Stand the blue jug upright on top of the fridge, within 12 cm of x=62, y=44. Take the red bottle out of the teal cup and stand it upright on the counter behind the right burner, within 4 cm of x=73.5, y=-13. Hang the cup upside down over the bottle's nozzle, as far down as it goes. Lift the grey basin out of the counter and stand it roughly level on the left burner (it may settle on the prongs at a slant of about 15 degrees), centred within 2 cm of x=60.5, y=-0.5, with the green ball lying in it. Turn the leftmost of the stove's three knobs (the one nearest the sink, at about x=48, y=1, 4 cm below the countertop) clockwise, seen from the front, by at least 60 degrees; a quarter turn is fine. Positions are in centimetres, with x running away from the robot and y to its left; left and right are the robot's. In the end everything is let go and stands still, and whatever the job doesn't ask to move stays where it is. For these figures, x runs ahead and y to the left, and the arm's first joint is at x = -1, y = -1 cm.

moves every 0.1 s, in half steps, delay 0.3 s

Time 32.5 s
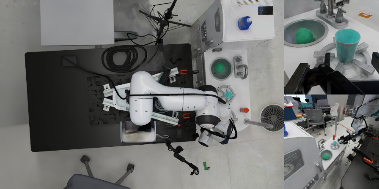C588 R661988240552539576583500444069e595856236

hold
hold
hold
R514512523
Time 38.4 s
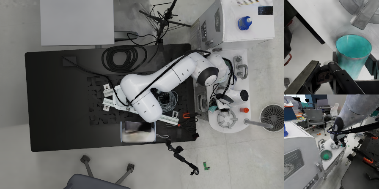C588 R645999228474594476585511449046e587860284

R506500509501504499519
R504500507503504500519
R501500504503502500511
hold
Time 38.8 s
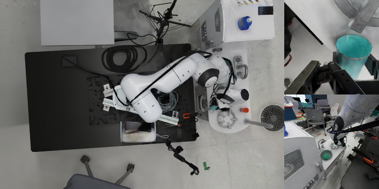C588 R646999229474594476585510448053e587859283

hold
hold
hold
hold
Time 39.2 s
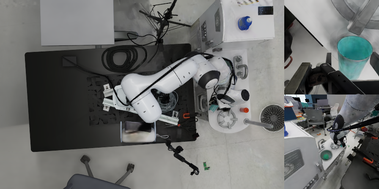C588 R646999229474594477584511447065e588858281

R499498499510502496500
R499496499520504489500
R497494497541508479500
R494488494557510472500
R490482493570512465500
R490476490575512462500
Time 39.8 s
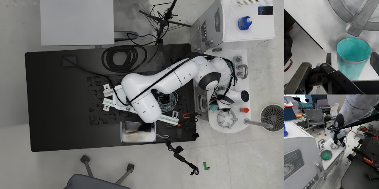C588 R647999230478596484584510447065e590855276

R490476493577512461500
R490480496574512461500
R489488500564510465500
R486496508557508469500
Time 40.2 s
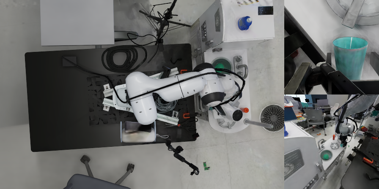C588 R647999228495598520582516445065e595847256

R487500513541504476500
R490502518533504482500
R493504521520502489500
R493508521511500494500
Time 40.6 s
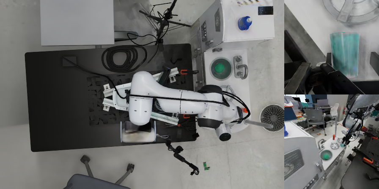C588 R647999226513586549582519446065e595843233

R491512517506500497500
R490514513
R487516507
R484516504
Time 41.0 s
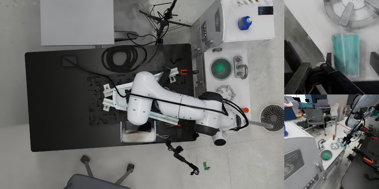C588 R648999227516583554582519446065e594843228

R483518503
R482518501
R480518500
R482518498
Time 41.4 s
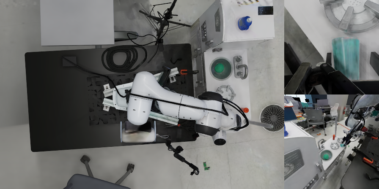C588 R648999228517582555582519446065e594844228

R486514497
R494508497
R501502499500498500460
R504500499499498499460
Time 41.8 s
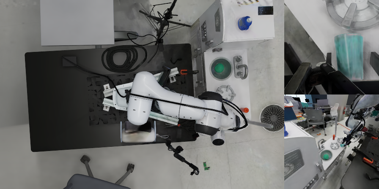C588 R645999228517582555582520446065e594844229

R506500497499500499460
R506500497500500500460
R503500497500500500460
R503500497500500500460
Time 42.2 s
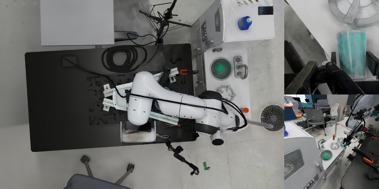C588 R645999228516582555583519447044e594845229

R499502499500500500460
hold
hold
R500474500
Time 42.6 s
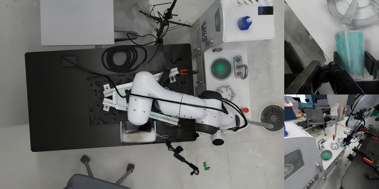C588 R646999228516582555583519447044e594843229

R500448500
R508404500493490490490
R513366501487480482490
R525364503471458462490
R533376504456442447490
R535404504445432436490
R532428507441426432490
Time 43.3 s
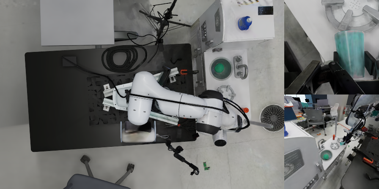C588 R651992226520583553588509454044e594837231

R527446507445430436490
R514458500455444452490
R517460494456446453490
R511464494465458464490
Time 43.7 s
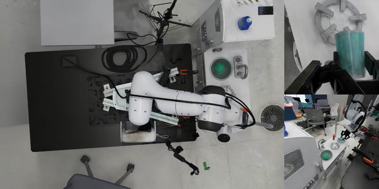C588 R661980227535585539593464493044e593826235

R518460496462454459490
R513466499468464467490
R523460500459452456490
R530456502456444450490
